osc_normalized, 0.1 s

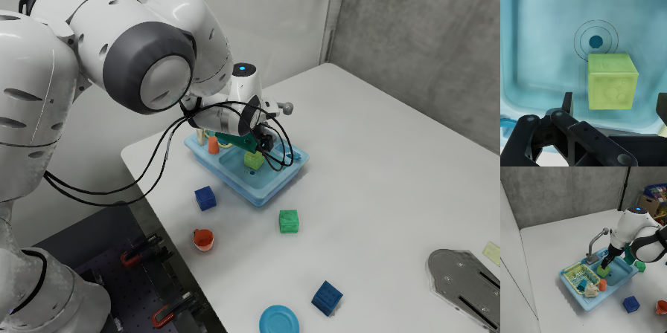R 631 189 128, 18 8 -98, -36 93 2, 84. Camera 191 -363 828, 41 53 -75, 79 -61 0

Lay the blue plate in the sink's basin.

[0.000, 0.018, -0.006, -0.004, 0.002, 0.002, -0.92]
